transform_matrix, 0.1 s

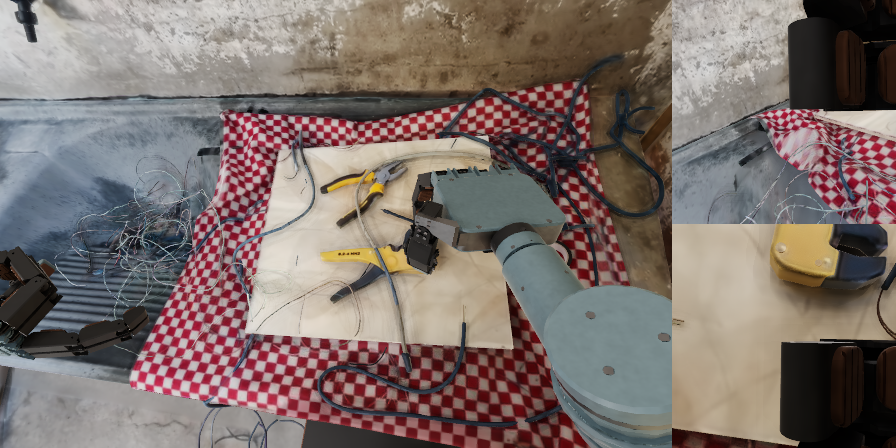R 475 -35 143, -39 19 -90, -90 14 42, 77, tips -76 -63 116, -94 -151 119, -71 -165 115, -14 -82 62, 5 -92 53. L 361 428 205, 93 2 -35, 2 -100 -2, 147, tips -81 47 121, -118 210 87, -92 222 82, -12 82 61, 8 92 53. Camera 292 -9 604, 39 21 -90, 16 -97 -16
right matrix: -0.206 -0.896 -0.392 0.475 -0.972 0.142 0.187 -0.035 -0.112 0.420 -0.901 0.143; gripper: 0.077; thumb: -0.076 -0.063 0.116; index: -0.094 -0.151 0.119; middle: -0.071 -0.165 0.115; ring: -0.014 -0.082 0.062; little: 0.005 -0.092 0.053
left matrix: 0.354 0.016 0.935 0.361 -0.017 -1.000 0.023 0.428 0.935 -0.024 -0.354 0.205; gripper: 0.147; thumb: -0.081 0.047 0.121; index: -0.118 0.210 0.087; middle: -0.092 0.222 0.082; ring: -0.012 0.082 0.061; little: 0.008 0.092 0.053

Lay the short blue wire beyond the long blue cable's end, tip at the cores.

right matrix: -0.206 -0.897 -0.391 0.475 -0.972 0.143 0.185 -0.035 -0.110 0.418 -0.902 0.140; gripper: 0.080; thumb: -0.076 -0.064 0.116; middle: -0.071 -0.164 0.115
